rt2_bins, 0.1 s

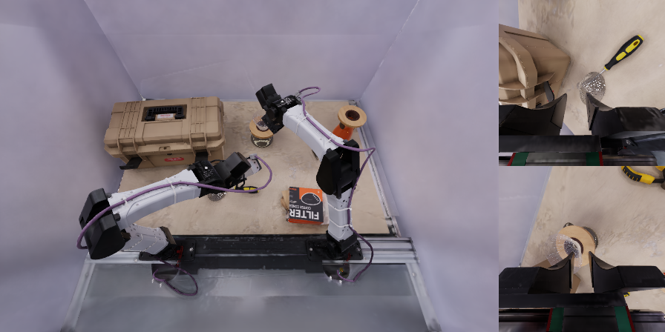R 471 -89 154, 59 -22 -77, -70 -62 -36, 30. L 243 106 145, 61 -7 -79, -72 -47 -52, 38. Camera -110 11 854, 48 -1 -88, 0 -100 1

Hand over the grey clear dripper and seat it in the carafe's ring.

0 125 125 133 127 129 129 167 130 129 122 127 127 127 143
